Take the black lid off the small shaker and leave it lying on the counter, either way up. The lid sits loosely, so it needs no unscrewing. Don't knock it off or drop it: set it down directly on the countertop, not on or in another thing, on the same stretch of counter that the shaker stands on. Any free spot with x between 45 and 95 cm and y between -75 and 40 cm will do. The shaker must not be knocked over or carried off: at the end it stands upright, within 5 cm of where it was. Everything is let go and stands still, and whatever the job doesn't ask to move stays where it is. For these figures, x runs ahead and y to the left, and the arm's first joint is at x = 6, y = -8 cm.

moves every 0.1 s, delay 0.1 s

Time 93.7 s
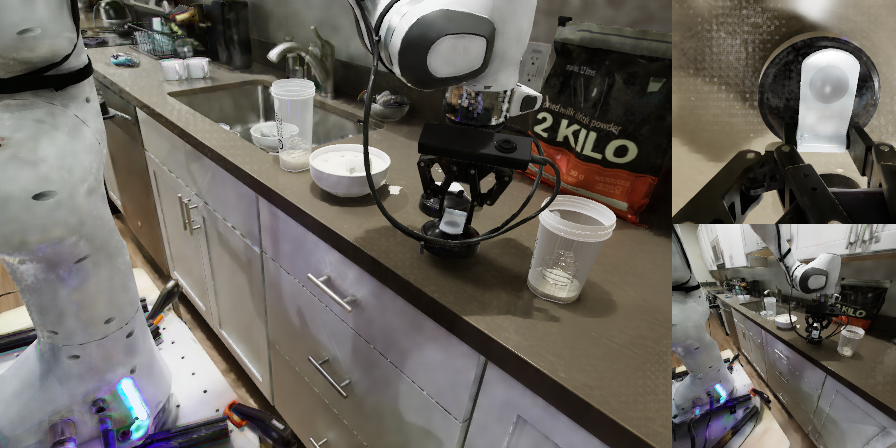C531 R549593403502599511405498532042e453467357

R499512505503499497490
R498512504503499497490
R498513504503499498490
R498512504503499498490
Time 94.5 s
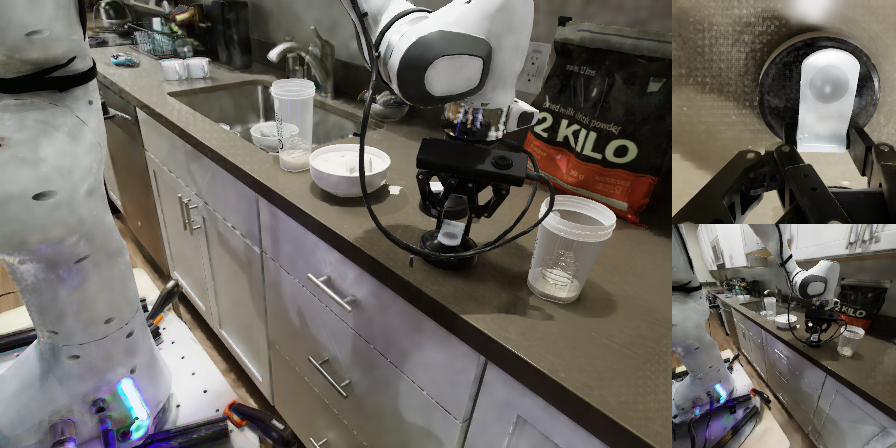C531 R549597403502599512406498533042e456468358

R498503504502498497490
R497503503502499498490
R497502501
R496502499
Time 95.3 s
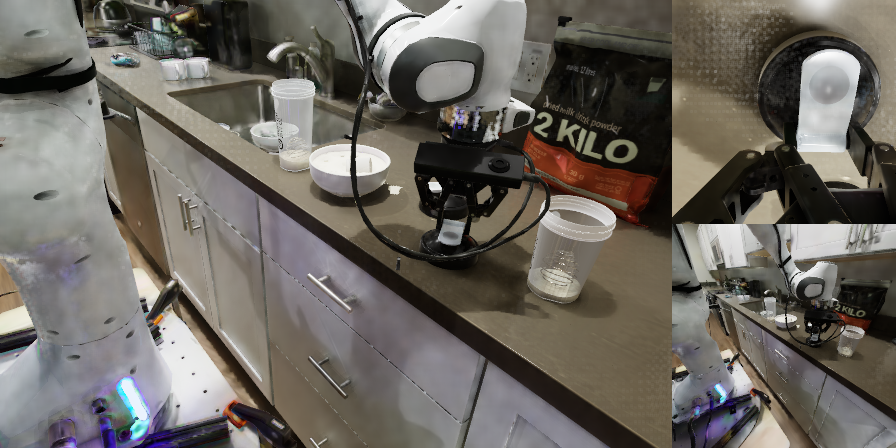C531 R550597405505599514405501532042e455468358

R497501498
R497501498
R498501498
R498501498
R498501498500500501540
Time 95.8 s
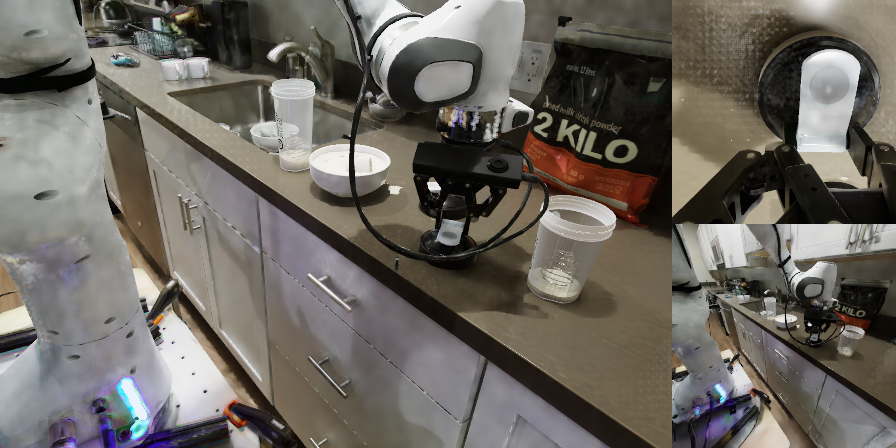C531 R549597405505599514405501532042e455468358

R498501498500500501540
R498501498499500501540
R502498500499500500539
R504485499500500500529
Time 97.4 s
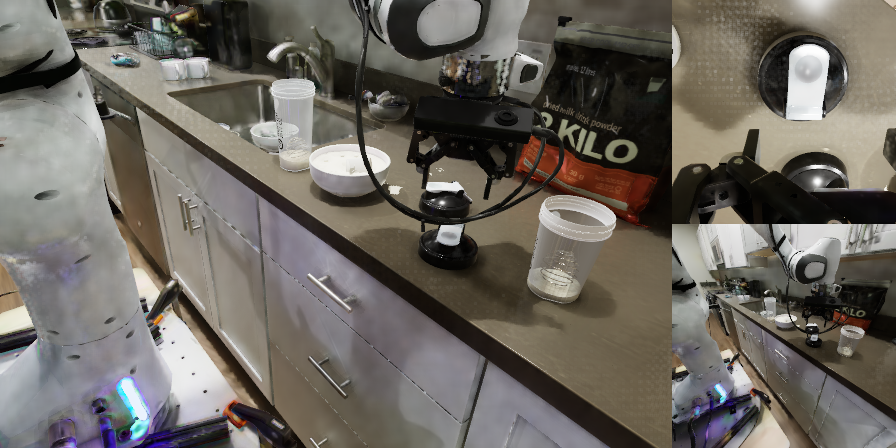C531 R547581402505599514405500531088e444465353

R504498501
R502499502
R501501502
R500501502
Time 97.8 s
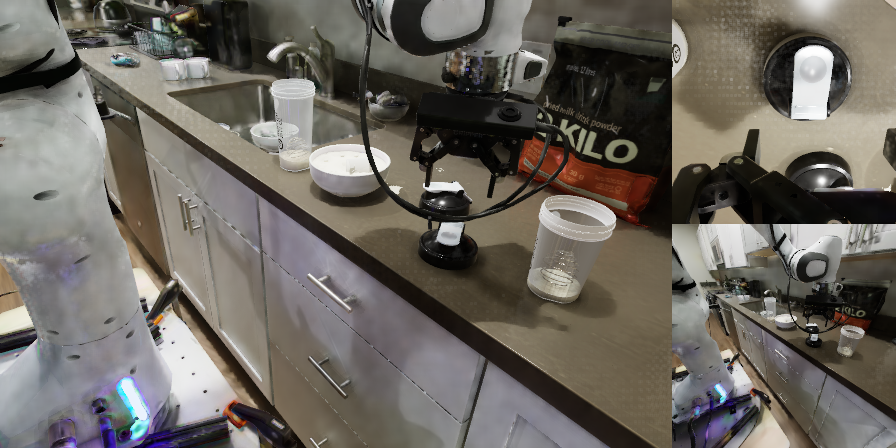C531 R548580402505599514405500532088e445465353

R500502502
hold
hold
hold
hold
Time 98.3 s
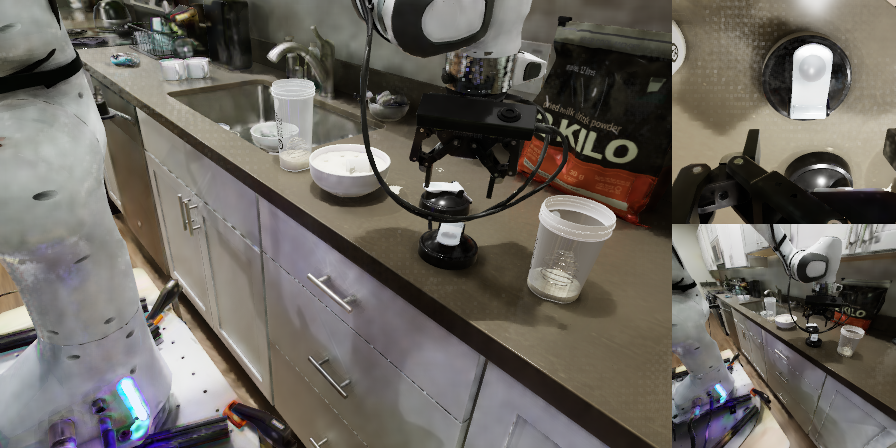C531 R548581402505599514405500532088e445465353

hold
hold
hold
hold
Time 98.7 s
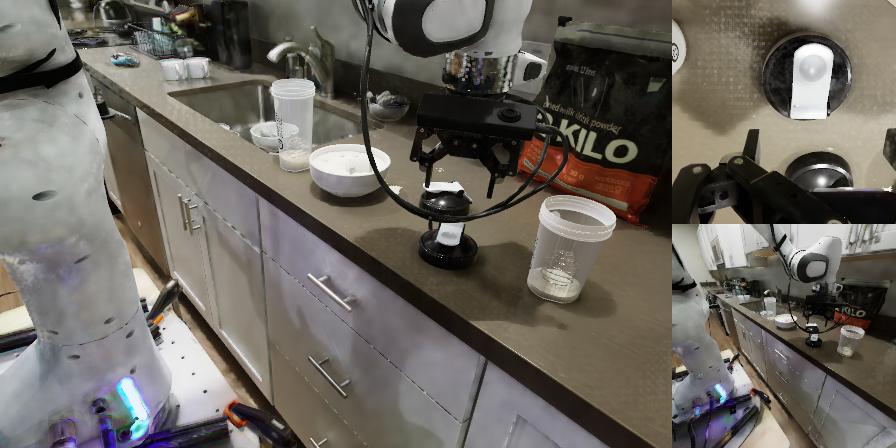C531 R548581402505599514405500532088e445465353

hold
hold
hold
hold
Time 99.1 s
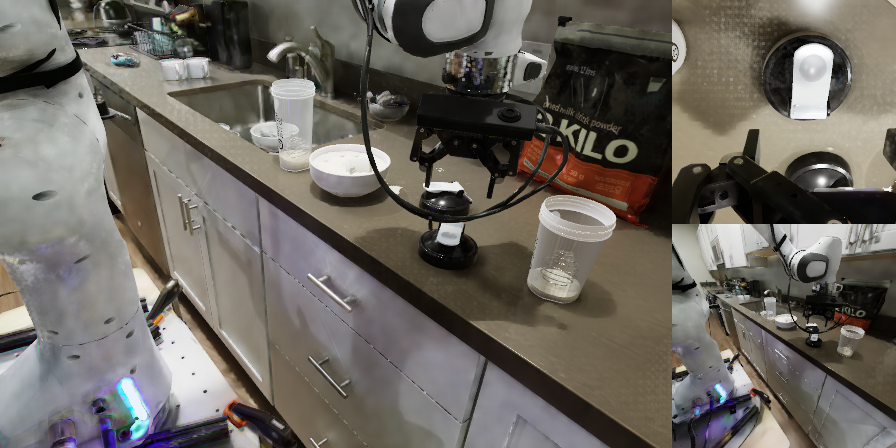C531 R548581402505599514405500532088e445465353

hold
hold
hold
hold
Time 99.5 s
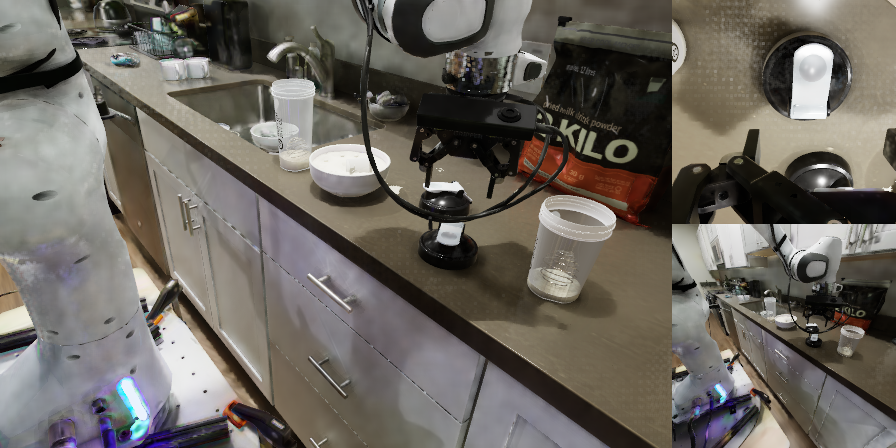C531 R548581402505599514405500532088e445465353

done
